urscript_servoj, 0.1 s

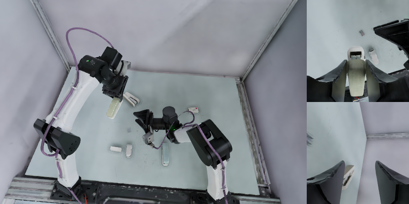R joints 34 119 53 50 -55 -91, 347 70 109, 0 99 -16, 20 15 97, 50. L joints -22 113 128 -83 2 -5, 368 145 259, 33 -19 -92, -31 -95 8, 28. Camera -84 -28 938, 54 2 -84, 7 -100 2
servoj([0.5904, 2.0842, 0.9333, 0.8704, -0.9646, -1.5881]) # right
rq_move(110) # right
servoj([-0.3898, 1.9677, 2.2325, -1.4571, 0.0374, -0.0931]) # left
rq_move(175) # left

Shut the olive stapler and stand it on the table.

servoj([0.5838, 2.0882, 0.9841, 0.7483, -1.0318, -1.3875]) # right
rq_move(109) # right
servoj([-0.4450, 2.0174, 2.3445, -1.5723, 0.0531, 0.1015]) # left
rq_move(203) # left
